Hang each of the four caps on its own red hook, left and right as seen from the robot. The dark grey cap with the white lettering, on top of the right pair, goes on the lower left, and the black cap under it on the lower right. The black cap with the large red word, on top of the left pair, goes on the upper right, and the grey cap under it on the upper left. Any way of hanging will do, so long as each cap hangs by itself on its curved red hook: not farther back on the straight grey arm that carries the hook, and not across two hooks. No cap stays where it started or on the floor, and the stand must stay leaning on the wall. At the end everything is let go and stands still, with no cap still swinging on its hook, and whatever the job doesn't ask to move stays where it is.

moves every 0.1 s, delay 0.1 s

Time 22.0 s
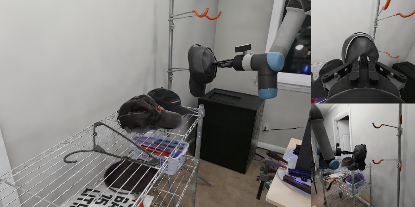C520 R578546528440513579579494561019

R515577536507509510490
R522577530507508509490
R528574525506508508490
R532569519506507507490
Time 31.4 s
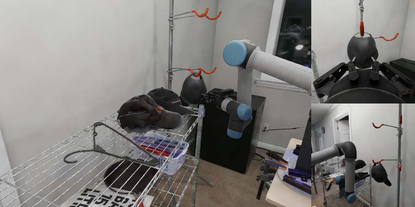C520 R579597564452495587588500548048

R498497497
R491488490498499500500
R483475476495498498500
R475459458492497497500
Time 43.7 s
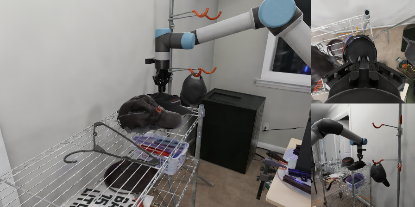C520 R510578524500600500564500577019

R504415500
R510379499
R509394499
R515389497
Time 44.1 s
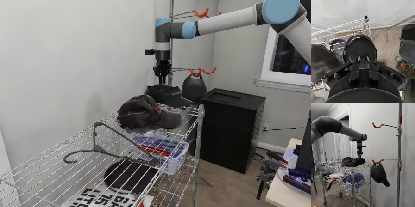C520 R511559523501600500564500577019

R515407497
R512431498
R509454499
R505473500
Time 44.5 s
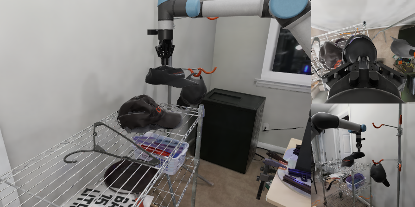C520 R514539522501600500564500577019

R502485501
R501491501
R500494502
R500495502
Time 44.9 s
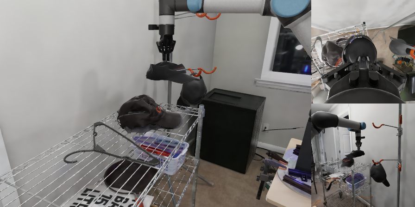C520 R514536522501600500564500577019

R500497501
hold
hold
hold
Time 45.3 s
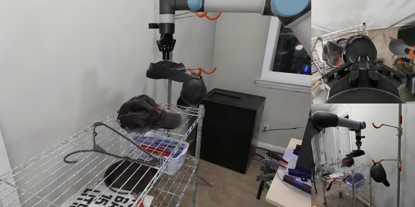C520 R515535522500600500564500577019

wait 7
R501500502
R503496507499500502490
R507489514499500505490
R512481524499500509490
R518471534498501514490
R526463542499501518490
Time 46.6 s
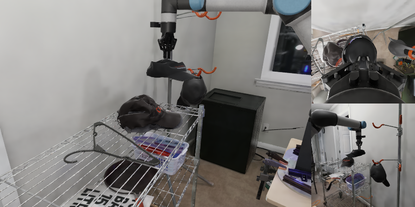C520 R516533526495600499564504577019

R534455549499501522490
R544449554501501525490
R553444556502500528490
R563441555505500531490
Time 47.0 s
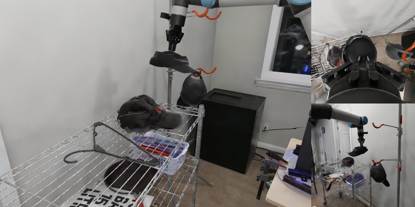C520 R525522538477597499563515576019

R573439552508499533490
R582439546511498534490
R590441538515497534490
R596445528519497534490
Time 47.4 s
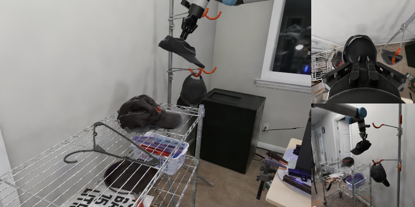C520 R543507550452587506556526578019

R600451516523496533490
R601458504526496531490
R600466492529496529490
R597474481532496526490
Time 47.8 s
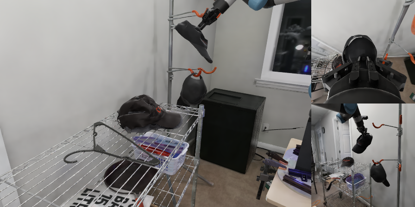C520 R567496554430569519547524585019

R592483471534497524490
R585492462535497521490
R576501456535497517490
R566509452534498514490
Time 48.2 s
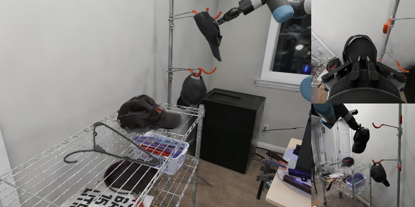C520 R589491546418547534542508591019

R557515451533498511490
R547519453530499509490
R538521457527499507490
R529521462524499505490
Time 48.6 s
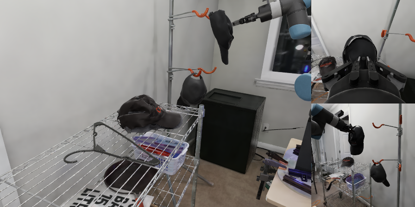C520 R602495534414529543541487590019

R521519469519499503490
R514515477514500502490
R509510485509500501490
R505506492505500500490
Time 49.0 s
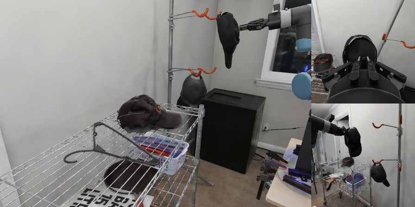C520 R607499527414520546541474587019

R503503496
R501501498
hold
hold
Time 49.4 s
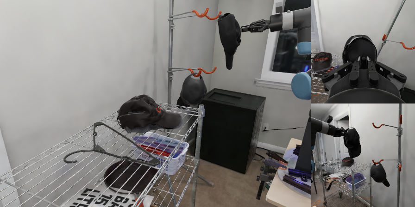C520 R608500526414519547541472587019

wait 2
R500499502
R499498508500500501490
R499496516499501502490
R499493528499501503490
R499492540498502504490
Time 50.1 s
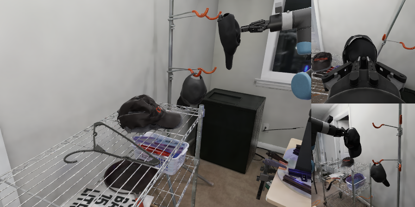C520 R608500528414519547541472587019

R499492553498503505490
R501493565498503506490
R503497576498504507490
R507502586497504507490
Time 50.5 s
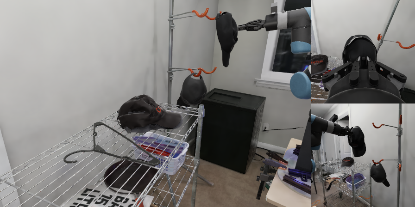C520 R608498541414516548544476586019

R511510594497504508490
R516519600497505508490
R522530603497505508490
R528542604496505508490
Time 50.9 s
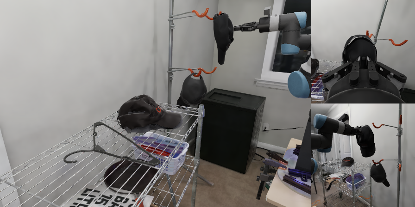C520 R611501563415512551549481585019

R534554602496505508490
R539566598496504509490
R544578591497504508490
R548588582497504508490
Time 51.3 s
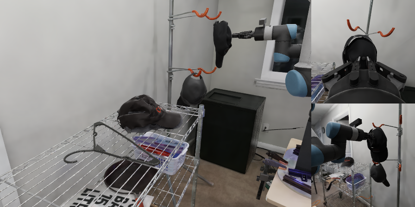C520 R620514588416508554553487584019

R550597570497504508490
R551603558497504507490
R550607545497504507490
R547608533497503506490
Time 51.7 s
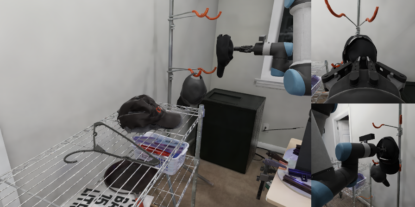C520 R632537604418504557556492582019

R544606521497503505490
R539601511497503505490
R534593503497502504490
R528583498498502504490
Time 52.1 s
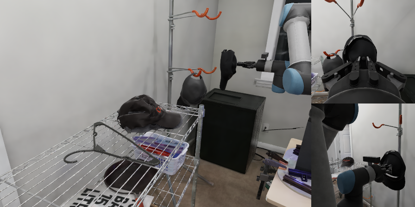C520 R642561609419501559559497581019

R523572494498502503490
R517558493499501502490
R512542494
R507527495
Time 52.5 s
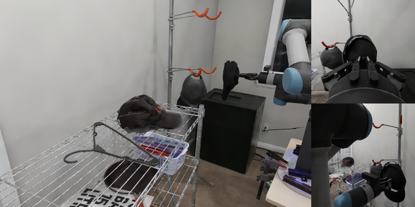C520 R647578607420500559559499580019

R504516497
R502509499
R502505500
R501503500
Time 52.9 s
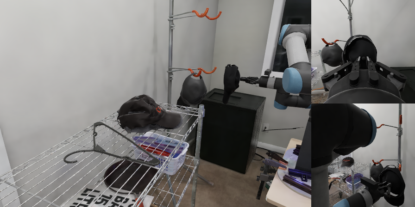C520 R648581607420500559559499580019

R501502500
hold
hold
hold
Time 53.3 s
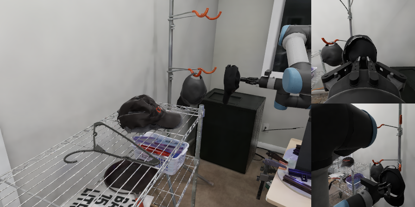C520 R649582607420500560560500580019

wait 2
R495499504
R491499508500499500490
R486499512500498500490
R483499514500497500490
R481499516500496500490
R481499516500496500490
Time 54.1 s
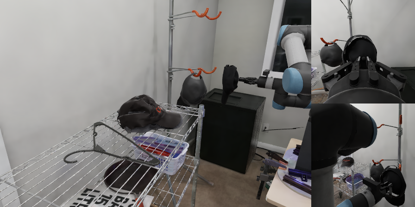C520 R646582610419500558558500581019

R484499514500496500490
R483498514500496500490
R483498514500496500490
R482498515500496500490
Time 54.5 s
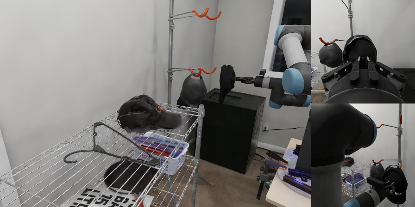C520 R642582613417500555555500583019

R481498515500496500490
R480498516500496500490
R480498516501496500490
R483498513
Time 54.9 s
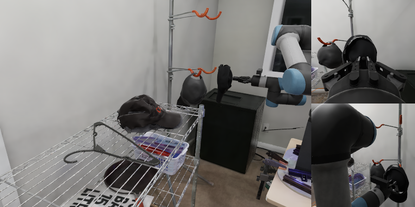C520 R638582617415500553553500585019

R483499513
R483500514500497500490
R482500515500497500490
R481500515500496500490
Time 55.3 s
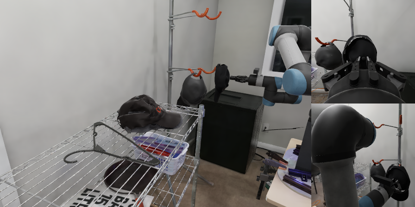C520 R634582620414500551551500586019

R480500516500496500490
R480501516500496500490
R483501513500497500490
R482502512
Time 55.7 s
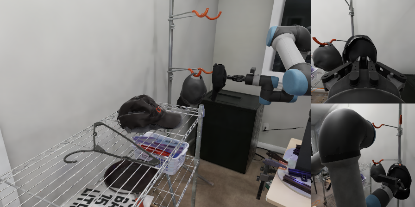C520 R630582624412500548548500588019

R481503510
R483503508
R486508506
R490512504
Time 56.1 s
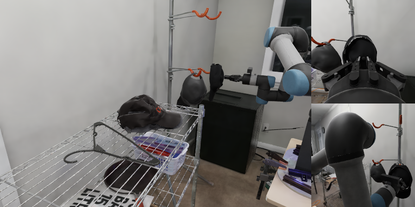C520 R626582627412500547547500588019

R493516503
R495518502
R496518501
R497516500
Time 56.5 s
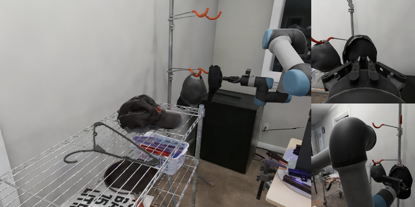C520 R625586627412500547547500588019

R496514500
R496513501
R495512501
R495511501
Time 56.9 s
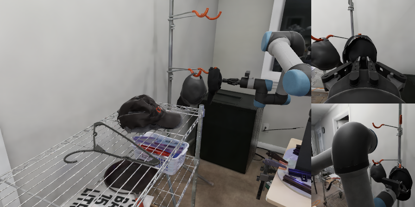C520 R624589628412500547547500588019

R495511501
R496510501
R496508501
R496507501
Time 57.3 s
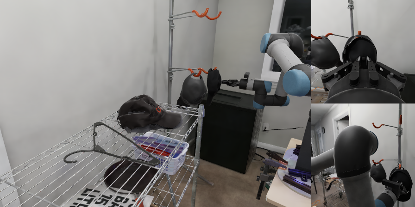C520 R624592628412500547547500588019

R496506501
R496506501
R496505501
R496505501
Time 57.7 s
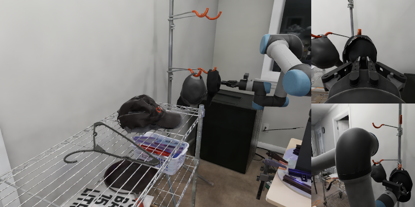C520 R623593628412500547547500588019

R496504501
R496504500
R496504500
R496504500
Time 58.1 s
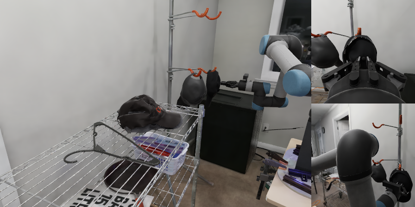C520 R622594629412500547547500588019

R496504501
R496504501
R497504501
R497504501
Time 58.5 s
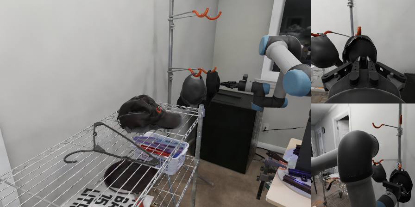C520 R622595629412500547547500588019

R497504500
R497504500
R497503500
R497502500
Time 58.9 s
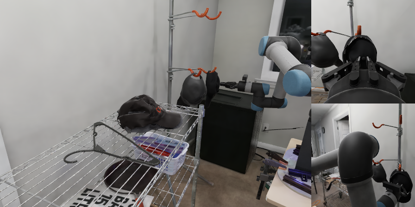C520 R622596629412500547547500588019

R498502500
R498501500
R498501500
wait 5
R501500500500500500529
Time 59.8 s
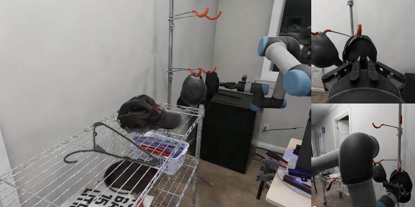C520 R621596629412500547547500588019

R501500500500500500529
R501500500500500500529
R501500500500500500529
R501500500500500500523
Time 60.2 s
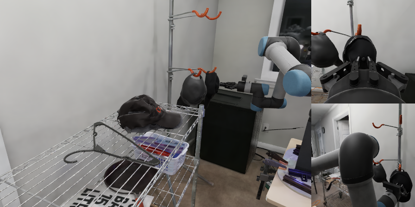C520 R621596629412500547547500588041

R500500500500500500508
hold
hold
hold
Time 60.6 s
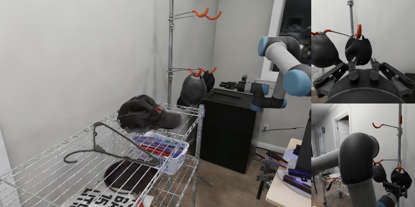C520 R621596629412500547547500588048

hold
hold
hold
hold
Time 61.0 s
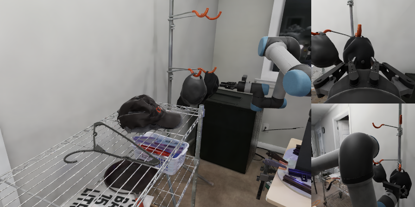C520 R621596629412500547547500588048

hold
hold
hold
hold
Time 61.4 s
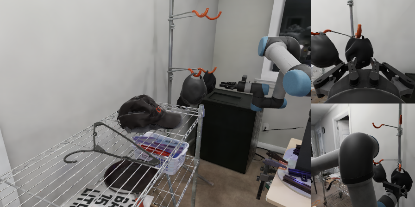C520 R621596629412500547547500588048

hold
hold
R500498501
R500493505498501500500
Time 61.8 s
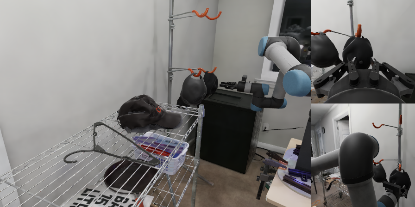C520 R621596629412500547547500588048

R498485510496502500500
R497475516493503500500
R495465522490505500500
R493456526488506500500
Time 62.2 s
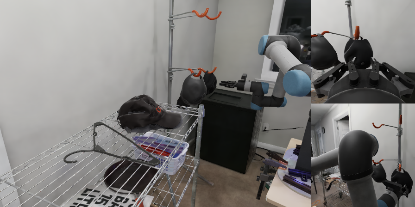C520 R621593632413502549549504587048

R491448529485508500500
R490442530483509499500
R489438528481511498500
R488437524479512497500
